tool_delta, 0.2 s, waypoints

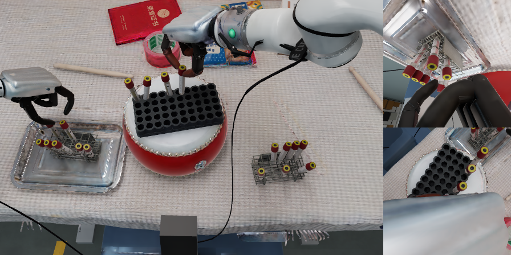R -27 488 422, -32 90 -28, -69 -2 72, 14, tips -12 96 117, -30 111 147, -27 73 82, -42 76 72, -57 80 60. L -311 624 403, 41 82 -41, 65 5 76, 28, tips 8 98 122, 28 123 146, 27 80 87, 42 86 73, 58 86 61. Camera 722, -1 86 51, 100 2 0

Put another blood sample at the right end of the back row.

R501502499500500500486t500500500 L499500501500500501508t500500499i500499500
